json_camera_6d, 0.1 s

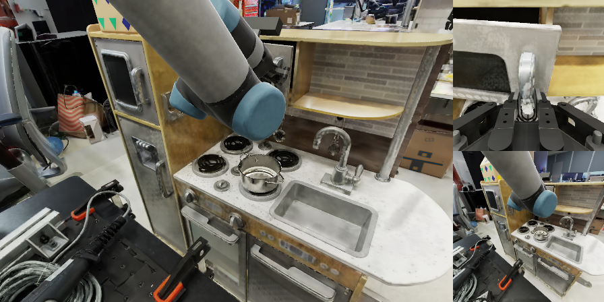R 123 -183 624, 51 10 85, 80 29 -52, 18. Camera 516, -4 -84 -54
{"arm": {"position": [0.123, -0.183, 0.624], "rotation": [0.302, -0.951, -0.071, 0.803, 0.294, -0.519], "gripper": 0.018}}

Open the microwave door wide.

{"arm": {"position": [0.104, -0.175, 0.611], "rotation": [0.339, -0.936, -0.090, 0.761, 0.329, -0.558], "gripper": 0.000}}
